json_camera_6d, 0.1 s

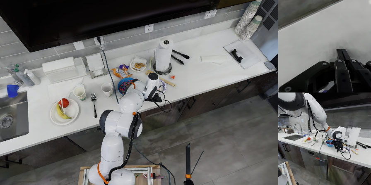R 90 51 1497, -1 47 88, -99 -10 5, 4. Camera 1360, 0 -47 -88
{"arm": {"position": [0.090, 0.051, 1.497], "rotation": [-0.109, 0.878, -0.466, -0.994, -0.099, 0.046], "gripper": 0.004}}

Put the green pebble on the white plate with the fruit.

{"arm": {"position": [0.077, 0.053, 1.469], "rotation": [-0.060, 0.882, -0.468, -0.998, -0.055, 0.024], "gripper": 0.000}}
